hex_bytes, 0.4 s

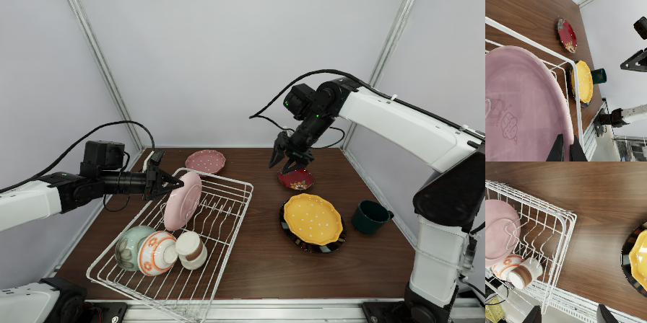R 105 344 393, -47 88 -1, 88 47 -3, 43. L -186 380 357, 85 41 35, 50 -83 -25, 5. Camera 582, 0 63 77, 100 0 0

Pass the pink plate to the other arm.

8008008008008008008638857F87406D080C712FFF
